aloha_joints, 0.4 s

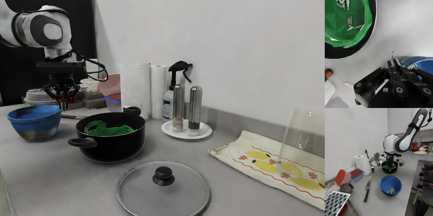R joints -8 20 27 -132 -17 148 -35, 490 182 144, -2 1 -100, -92 40 3, 7. Camera 239 -596 368, 68 68 -29, 71 -70 2
[-0.146, 0.357, 0.468, -2.299, -0.293, 2.586, -0.606, 0.08]

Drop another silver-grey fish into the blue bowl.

[-0.014, 0.329, 0.473, -2.348, -0.326, 2.629, -0.385, 0.00]
